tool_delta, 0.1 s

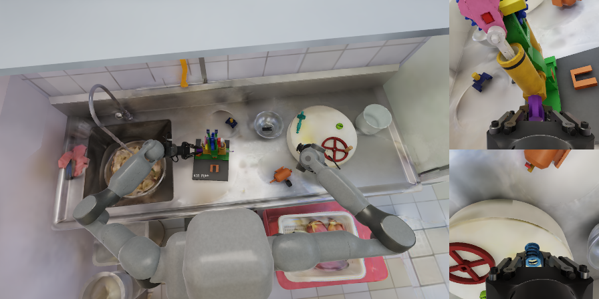R 404 1144 418, 24 85 46, -88 -1 47, 25. L -152 1199 425, 71 66 24, -4 38 -92, 22. Camera 1285, -1 94 34, 100 2 0

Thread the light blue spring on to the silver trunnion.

R499501498499500500475 L500500500500500500478
